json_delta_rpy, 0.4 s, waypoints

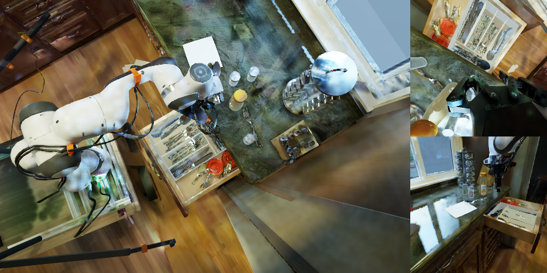R 557 32 102, -9 -7 -99, -66 75 1, 63. Camera 498 -214 1247, 4 10 -99, 93 -37 0

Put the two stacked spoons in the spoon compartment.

{"arm": {"position": {"x": 97.8, "y": 77.8, "z": -37.6}, "rotation": {"roll": -7.8, "pitch": -0.7, "yaw": 27.4}, "grip": 0.65}}
